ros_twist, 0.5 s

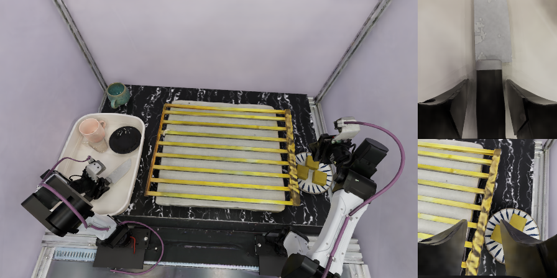R 300 -380 301, 89 14 -43, 16 -99 1, 43. L 208 440 22, 58 -43 -69, -60 -80 0, 51. Camera -88 -7 985, 49 1 -87, 5 -100 2

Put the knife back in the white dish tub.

right_twist: {linear: {x: 0.000, y: 0.000, z: 0.000}, angular: {x: 0.00, y: 0.00, z: 0.00}}
right_gripper: {position: 0.042}
left_twist: {linear: {x: 0.000, y: 0.002, z: 0.123}, angular: {x: 0.00, y: 0.00, z: 0.00}}
left_gripper: {position: 0.054}
